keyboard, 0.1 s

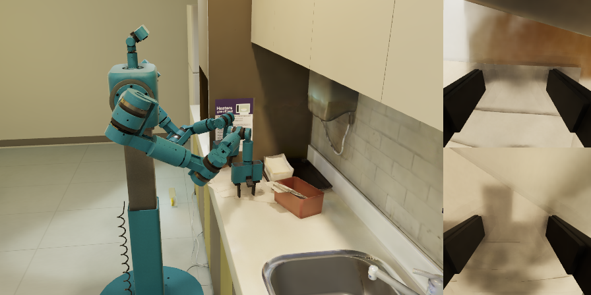R 116 863 1730, -1 100 2, -95 0 -30, 64. L 14 857 2061, -9 97 21, 92 0 39, 61. Camera 884, 0 34 94, 100 0 0

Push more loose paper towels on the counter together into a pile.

R> a1 f2 L> f1 x1
